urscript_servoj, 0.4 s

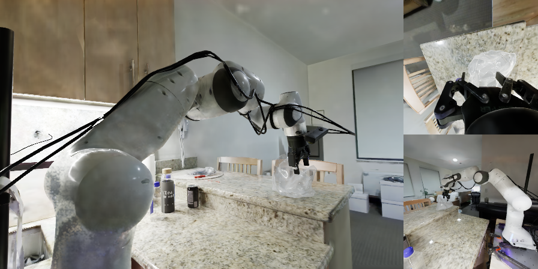R joints -1 43 -4 -63 4 123 -85, 828 -56 232, 29 -2 -96, -94 15 -29, 88. Camera -103 -344 381, 72 69 3, 69 -72 -3
servoj([-0.0231, 0.7434, -0.0738, -1.0959, 0.0640, 2.1462, -1.4861])
rq_move(0)

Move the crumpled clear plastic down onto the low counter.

servoj([-0.0231, 0.7434, -0.0738, -1.0960, 0.0615, 2.1462, -1.4861])
rq_move(117)
